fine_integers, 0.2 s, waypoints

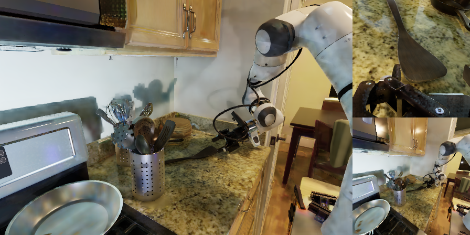R 512 -263 43, 71 53 -47, 66 -73 17, 88. Camera 146 574 466, 56 -77 -29, -81 -59 1
51163,-26266,4277,-22916,-10225,-14735,8760

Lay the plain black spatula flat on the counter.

49136,-26942,11025,-22954,-10058,-14633,8760
